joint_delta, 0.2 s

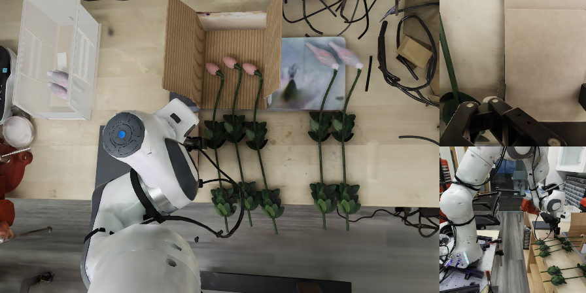R joints 15 34 6 -116 -11 154 28, 574 218 10, 7 0 -100, -1 100 0, 80. Camera 469 -8 865, 12 15 -98, 2 -99 -15

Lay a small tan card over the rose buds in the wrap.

R500500500500499500501508
